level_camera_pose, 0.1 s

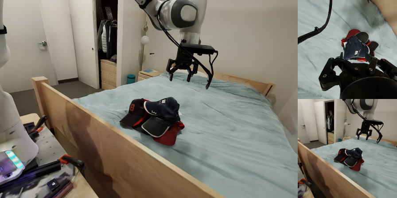R 179 154 589, 5 100 2, -99 5 -12, 88. Camera 482, 6 42 91, 99 -14 0
R545538397505600502401505488088

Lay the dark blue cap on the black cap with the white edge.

R545540397503600501401503488088
